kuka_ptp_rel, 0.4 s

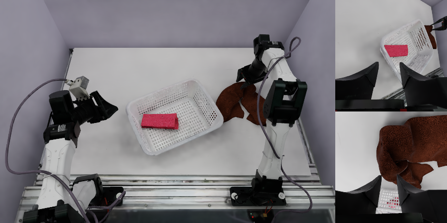R joints -4 133 121 -68 -1 65, 483 -304 82, 16 0 -99, -92 -36 -15, 34. L joints 10 52 42 -25 35 -15, 275 250 207, 76 -45 -47, -15 -82 55, 45. Camera -166 32 953, 50 0 -87, 0 -100 0

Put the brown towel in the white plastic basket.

R: PTP_REL {A1 -0.01, A2 0.04, A3 -0.15, A4 0.13, A5 -0.15, A6 -0.02}
R: GRIP(34.9)
L: PTP_REL {A1 3.85, A2 1.06, A3 1.78, A4 -2.28, A5 4.18, A6 6.40}
L: GRIP(45.5)
